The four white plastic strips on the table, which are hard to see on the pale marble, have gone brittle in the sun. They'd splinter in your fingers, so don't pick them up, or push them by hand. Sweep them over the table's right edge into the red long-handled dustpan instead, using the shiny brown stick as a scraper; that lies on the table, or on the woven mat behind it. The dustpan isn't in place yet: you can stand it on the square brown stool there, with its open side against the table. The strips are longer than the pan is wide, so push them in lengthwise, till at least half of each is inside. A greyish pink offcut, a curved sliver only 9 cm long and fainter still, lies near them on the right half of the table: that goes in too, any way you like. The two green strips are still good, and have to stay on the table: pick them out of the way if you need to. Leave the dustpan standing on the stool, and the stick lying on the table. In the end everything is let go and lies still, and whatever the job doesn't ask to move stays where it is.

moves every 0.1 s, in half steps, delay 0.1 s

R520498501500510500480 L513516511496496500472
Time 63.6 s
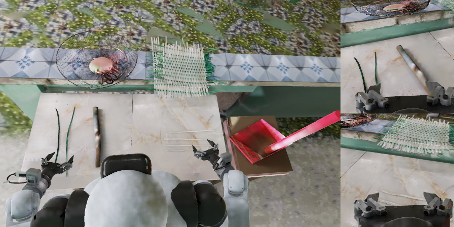C562 R561754343470556577594502535090e569712197 L394755327511560579599503485090e410704181

R538496502500518500480 L527530522492492499472
R550492503500524500486e497482488 L544536535490490497481
R556492504500526500500e505476486 L548540539488490497500e463544542
R550498497498522498500 L550536539490492497500e407506544
R550496499500524498500 L552540537488492499500
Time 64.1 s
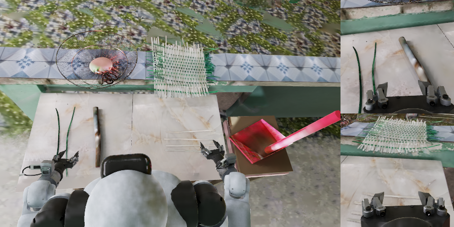C562 R572753344485556581598502517070e567710195 L399764333502567574600501496063e405712188

R552492503502526500500e496492494 L554548534486492499500
R550490503502524500500e512484495 L552546531488494497500
R548496499498522498500 L546548531488492497500e427528597
R552494501498524500500 L546548535486490499500e441538608
R550490505502524500500e506502504 L544544535488492501500
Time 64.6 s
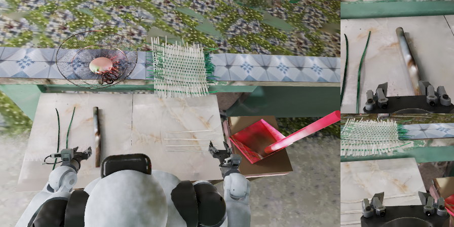C562 R586752344504557582600501495070e565710194 L410775342496575566600500507063e381715208

R552490505502524498500e516494503 L546544537488492499500
R548498499498522498500 L548548535486488497500e502558598
R546496503500522500500 L544542537488490499500e510552591
R556490504502528500500e505522516 L529524522494496498500
R568490504502532500500e515522523 L511508509
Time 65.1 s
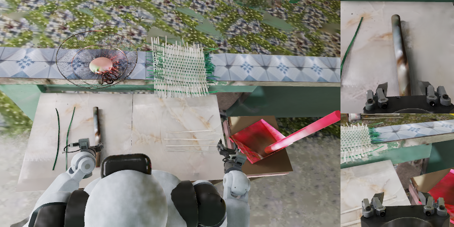C562 R600750344523556579596500471070e565715197 L420786350490582557599501516063e379728231

R542494505500520500500 Le467478520
R542494505500520500500 Le456470527
R562494504500530500500e518528533 L496500500
R544496505502522500500e529508520
R544494505500520498500 Le464470526
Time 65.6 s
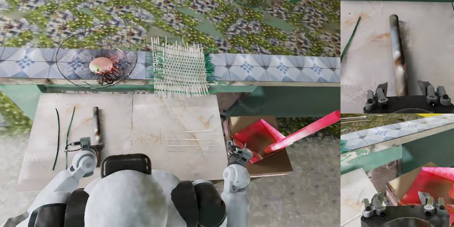C562 R614748345542556572586500449070e568721204 L421786351491582557599500516063e375725236

R560498500498528500500 Le451460537
R544494507502520500500e528516532 L494500500
R544494507502520500500e532512532
R562496500500530500500 Le464466530
R546496505500522500500 Le459460537
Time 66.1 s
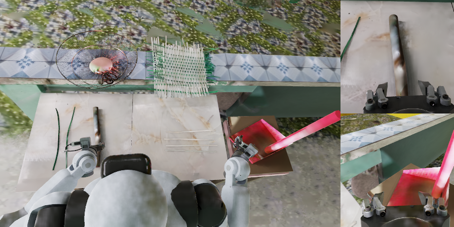C562 R628747345558555560572500431070e574726212 L421786351491582557599500516063e371722239

R544496509500520500500e540506539 L494498502
R562494504500528500500e555502550
R546496505500520498500
R546498505500522500500 Le474472526
R562496502500530500500e546500557 Le474470528
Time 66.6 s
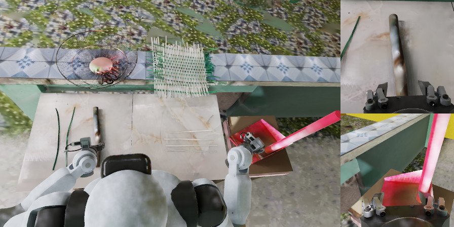C562 R641745345569555546556499417070e581731224 L421786351491582556599500516063e367718243

R546494509502520500500e558480536
R542498503498518498500
R548500499498524500500
R546496505500522500500e539490547 Le485482517
R526498506500512500500e539478521 Le485480519
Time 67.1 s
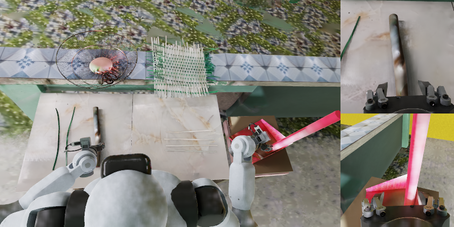C562 R654744345578555530536500407070e589731236 L421786351491582556599500516063e364715246

R522500501500510500500
R524502500500512500500
R526498502500510500500
R520498501500508500500e519490517
R516500501500508500500e517490515
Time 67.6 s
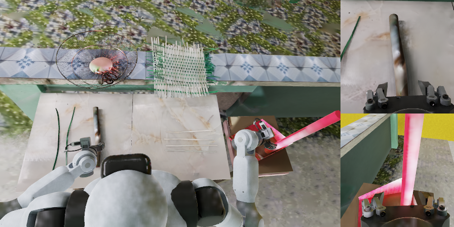C562 R660743346581554523527500404070e594729242 L421786351491582556599500516063e362713248

R514500501498506500500 Le491488511
R512500501500506500500 Le491488511
R512498501500506500500
R512500501500506500500
R510500503
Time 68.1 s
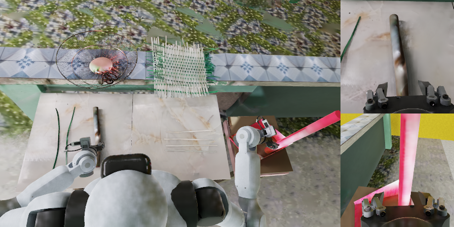C562 R663743346582554518521500402070e596728245 L421786351491582556599500516063e361712249

R504500500
hold
hold
hold
hold
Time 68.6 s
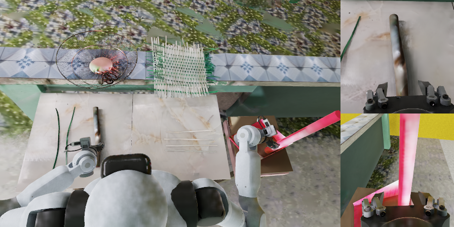C562 R664743346582555517520500402070e597728246 L421786351491582556599500516063e361712249

R522510499 L497514508
R544520499 L497528516
R558530496 L496536524500500502500
R556532496 L498536524
R550528495 L499532520
R534520496 L499524514
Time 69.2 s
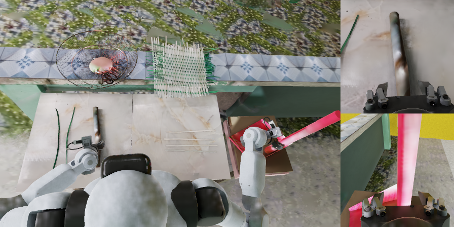C562 R675749347582554518521500402070e598726246 L419793355490582557599501516063e364716251

R528516500 L501518512
R524514502 L501516510
R522514501 L501514510e499498510
R516512503 L501512508e497498512
R514510503 L502510506
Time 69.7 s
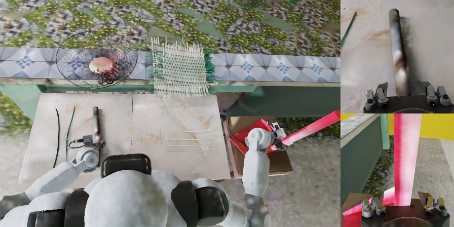C562 R681752347582554517520500402070e599725247 L419797358490582556599501516063e365717253

R512508503 L500508504
R510506503 L500508506
R510508503 L504508506
R510508503 L504508506
R508506503 L504504504
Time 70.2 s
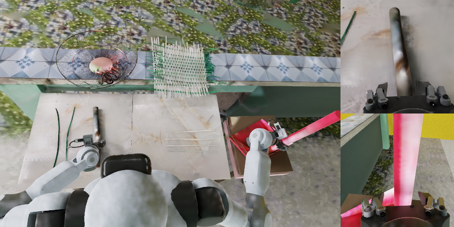C562 R684754347582554517520500402070e600725247 L419799359490582556599501516063e365718254

R502502502 L504502502
L504500500
L504500500
L504500500
L504500500
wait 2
R500500502498500500460 L502500500500502500460
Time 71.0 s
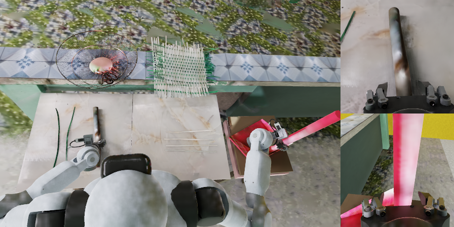C562 R685755347582554517520500402070e600725247 L419800360490582556599501516063e365718254

R500500502498500500460 L502500500500502500460
R502500500500500500460 L498500500500500500460
R500502500500500500460 L498500500500500500463
R500500498500500500462 L498500500500500500463
R500500498500500500462 L498500500500500500463
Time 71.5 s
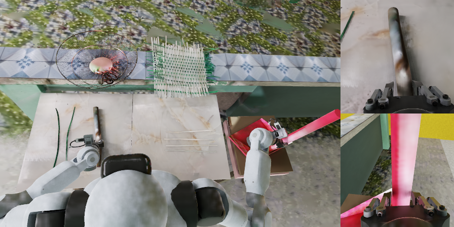C562 R685754348582554517520499402039e600725247 L419800360491582557599501515038e365718254

R500500498500500500462
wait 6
R500486504500494500490 L500480500
R500472506500486500490 L502460500
R497472516502476498490 L528448502502510500490
R497476522502470498490 L552448501504518498490
R497484514500478498490e521460461 L546462497502516498490
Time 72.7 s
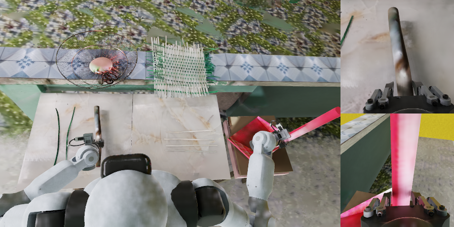C562 R684752350579555528533500406039e601722242 L422794359493582556599501511038e364716255

R499486512502480498490e522454463 L551482493502518500490
R497486518502474498490 L565494490502524500490
R499490514500476498490 L575498487500526498490e498498528
R499488514500476498490 L575496489500526498490e500496534
R499490516502474498490e520448469 L573496491502526500490
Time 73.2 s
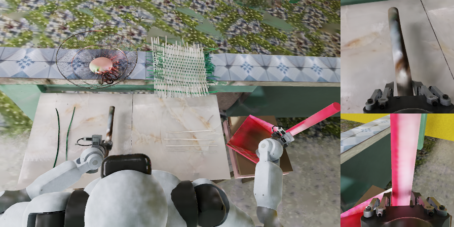C562 R682751354570555545554501416039e605713233 L437791356504582557600501492038e364716258

R503492512502478498490e524442472 L571498489502524500490
R501494512500478498490 L577496487500526498490
R497494516500474498490 L577496489500526498490e505498542
R497492514500476498490 L573494491502524498490e503494550
R495494512502476498490 L573496489502526500490
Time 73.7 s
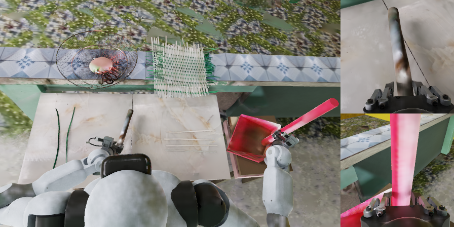C562 R680750358558554561572501430039e608702227 L454791353517582555595501470038e366717266

R489494515502474498490e515452487 L575498487500528500490
R491494511502478500490e518450493 L573498489500526498490
R485494513500476500490 L569498490502524500490e513498553
R481496515502474498490 L573498489500526500490e516494563
R483496515502476498490 L573496489500526500490
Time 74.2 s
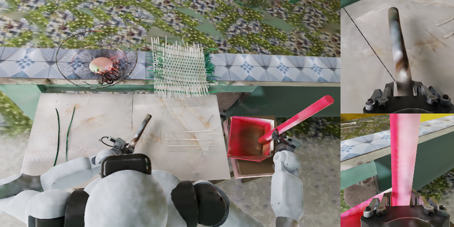C562 R675750361542554573586502450039e611693224 L472791349529582549586501449038e369718276

R479500515502476498490 L571496493502526500490
R473500516502476498490 L575498489502526498490
R473502514500476500490 L571498491502524498490e524490564
R475510510500484500490 L569498488500524500490e525484572
R482516507502492498490 L571498491502528502490
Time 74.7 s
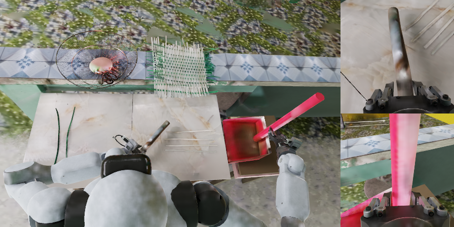C562 R668752364525553581595502470039e613689225 L489792345540582541572500431038e374718289

R478520507502494500490 L571496489502526500490
R486510505 L569498488500524500490
R490508501 L573498489500526500490e541478575
R492508499 L571498493502526500490
R492508499 L569498492502526500490
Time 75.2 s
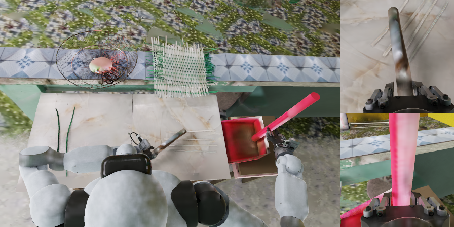C562 R666753365523552582596501472039e613688225 L507792342548582531554500416038e384715304

R492508499 L571500489502526500490
R492508499 L569498490502524500490
R494508500 L567498490502524500490e556464566
R494508500 L571498491502526500490e562458568
R494508498 L567498492502526500490
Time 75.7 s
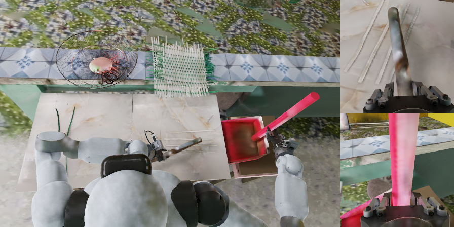C562 R666753366523551583596502472039e613689225 L525792338554582519534500406038e397710319

R494508498 L567500492502526500490
R494506500 L569500492502526500490e573458553
R494506500 L569498492502524500490e577452553
R494506498 L565500494504524500490
R494508498 L559504494502522500490
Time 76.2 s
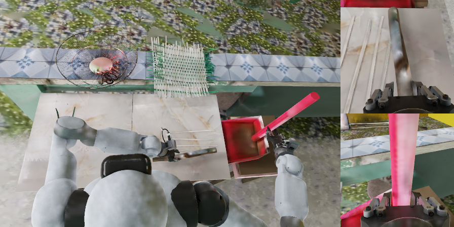C562 R666753366523551583596502472039e613689225 L542792334557582506511500401038e413701331

R494506500 L550502495502518500490
R494506500 L542500501502514500490e555468522
R494506498 L526500500502508500490e539468519
R494506498 L514510503502506500490
R494506500 L508518501
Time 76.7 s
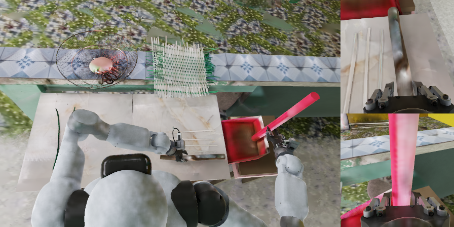C562 R666753366523551583596502472039e613689225 L552793333558582499498500400038e426696336

R494506500 L508518501
R494506498 L510514497500502500490
R494506498 L510512495
R494506500 L510510497502504500490
R494506500 L510510495
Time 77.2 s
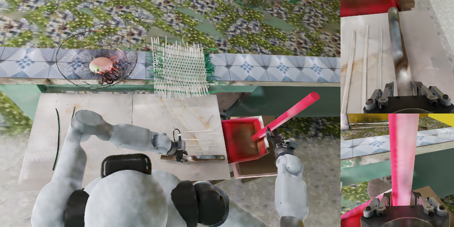C562 R666753366523551583596502472039e613689225 L553797333557582499496501400038e428697336

R494506498 L510508495
R494506498 L508506497
R494506500 L506502496
R494506500 L506498496
R494506498 L506498496
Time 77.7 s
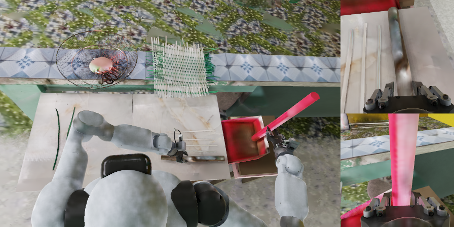C562 R666753366523551583596502472039e613689225 L554799333557582498496501400038e430697336

R494508498 L506498496
R494506500 L506498496
R494506500 L504498496
R494506498
R494506498
R494506500
R494506500
R494506498
R494508498
R494506500
R494506500 L500504504498500500508
R494506498 L499508508
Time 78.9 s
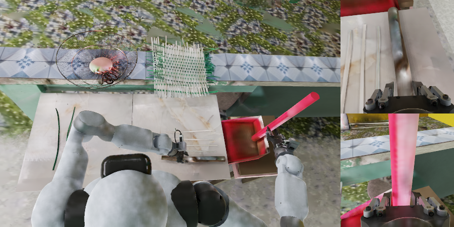C562 R666753366523551583596502472039e613689225 L554799332557582498495501400038e430697336

R494506498 L498510524
R494506500 L496510532500498500500
R494506500 L495506548502494500500
R494506498 L494504558502494502500
R494508498 L492504566502494502500e498508498
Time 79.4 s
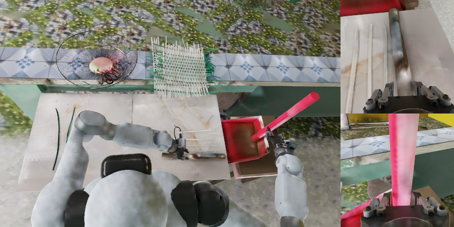C562 R666753366523551583596502472039e613689225 L555800338558581498496500400038e431697336

R494506500 L491504570502492502500e496510496
R494506500 L492506566498492502500
R494506498 L492506566500494502500
R494508498 L491506546
R494506500 L492506538
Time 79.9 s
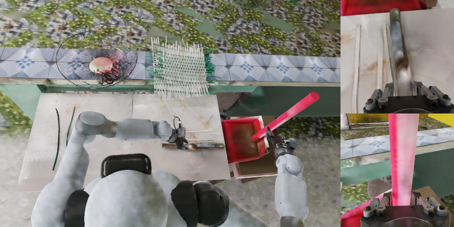C562 R666753366523551583596502472039e613689225 L555799353558581501500501400038e432699335

R494506500 L492506536500496502500
R494506498 L491506542500494502500
R494506498 L490506525
R494506500 L493506522
R494506500 L493506522
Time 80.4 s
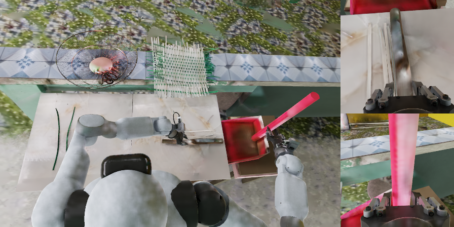C562 R666753366523551583596502472039e613689225 L555800360558582501501501400038e432703333

R494506498 L492506524500496502500
R494508498 L491506521
R494506500 L491506517
R494506500 L491506517
R494506498 L493506516498496500500
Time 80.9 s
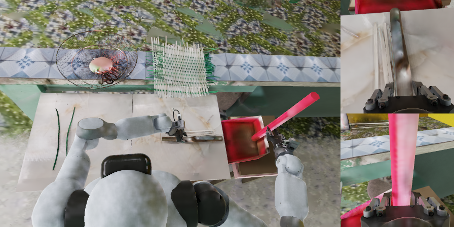C562 R666753366523551583596502472039e613689225 L555800364558582502502501400038e432707331

R494506498 L493506516
R494506500 L491506511
R494506500 L492506505
R494506498 L492506503
R494508498 L492506503
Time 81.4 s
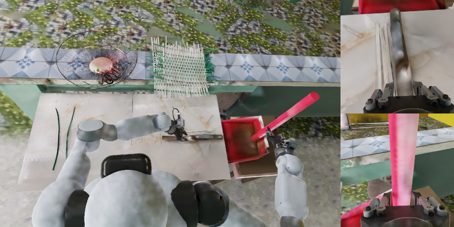C562 R666753366523551583596502472039e613689225 L555800366558581502503501400038e432710330

R494506500 L492506503
R494506500 L492506503
R494506498 L492506503
R494508498 L494506502
R494506500 L494506502
R494506500 L494504502
R494506498 L494504502
R494508498 L494504502
R494506500 L496504502
R494506498 L496504502
R494506498 L496504502
R494506500 L496504502
R494506498 L496504502
R494506498 L496504502
R494506500 L496504502
R494506500 L496504502
R494506496498498500527 L496486498500500502490
R494504494498498500527 L496470494
R496502494498500500523 L487458487500488500490
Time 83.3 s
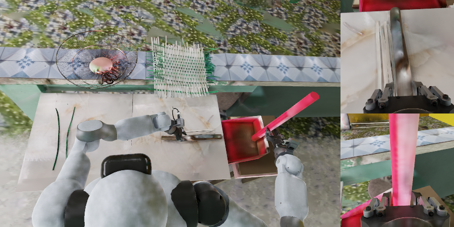C562 R665754365522552583596502473049e613688225 L553799366556583502504500400038e430710329

R504492494500502500507 L485448483502476496490
R501478480 L486458473501470492490
R498468464 L484472469501468492490
R485464455500502498500 L480482475502472496490e464486502
R469464452498504500500 L483482477500476496490e472498494
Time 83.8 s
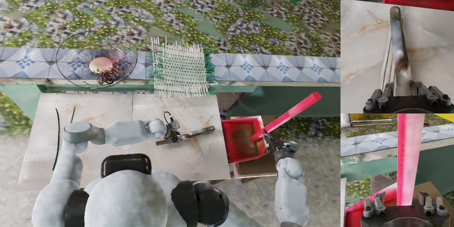C562 R662752360521554582596503473064e610688220 L543795364553583518532501405038e419711328

R469466460496504500500 L491480483500480496490
R462490494494504500500 L491484483500480494490
R454514523492506501500 L493482484500478494490e483508489
R442524536490506505500 L491482483500478494490e486500497
R466508526494502502500e521482521 L503480490502490494490
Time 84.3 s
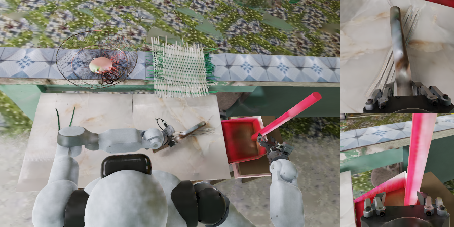C562 R651752355524560576595503468064e607687214 L535795361547583530552501415038e413713324

R468510526494502502500e524476526 L499484490500488496490
R466526526490508501500 L491486489500480496490e494498500
R447528537490506503500 L489484485500476494490e494492504
R468512526494502502500e524482534 L499484490502488496490
R470512526494502502500e527474540 L499486490500488496490
